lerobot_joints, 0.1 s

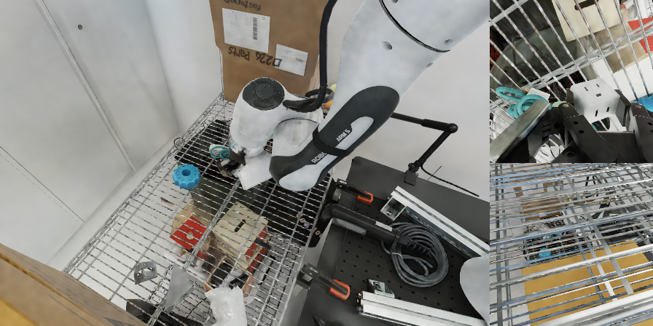R joints 4 37 -6 -120 -25 171 54, 636 -19 81, 24 -13 -96, 48 88 1, 47. Camera 395 362 679, 31 -54 -78, -87 -49 0
{"j1.pos": 3.7, "j2.pos": 36.6, "j3.pos": -6.2, "j4.pos": -119.5, "j5.pos": -25.1, "j6.pos": 170.6, "j7.pos": 53.9, "grip.pos": 53}

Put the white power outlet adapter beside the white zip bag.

{"j1.pos": 1.5, "j2.pos": 37.5, "j3.pos": -7.5, "j4.pos": -110.8, "j5.pos": -18.1, "j6.pos": 159.7, "j7.pos": 59.6, "grip.pos": 7}
